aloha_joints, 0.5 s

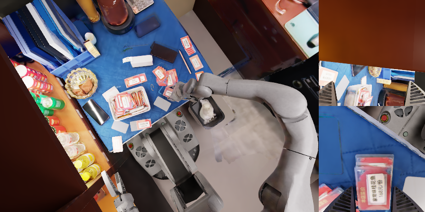R joints 13 -52 -126 -95 -75 42 12, 536 -228 20, 23 14 -96, -53 85 0, 63. L joints 154 -18 -14 -163 -98 21 25, 357 262 220, 92 0 -39, 39 2 92, 119. Camera 432 -63 1080, 8 -6 -100, -56 -83 0
[2.688, -0.321, -0.236, -2.838, -1.711, 0.361, 0.439, 0.99, 0.223, -0.902, -2.200, -1.666, -1.316, 0.740, 0.203, 0.53]

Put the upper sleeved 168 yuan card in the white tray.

[2.688, -0.321, -0.236, -2.838, -1.711, 0.361, 0.439, 0.99, 0.218, -0.898, -2.199, -1.659, -1.319, 0.738, 0.201, 0.53]
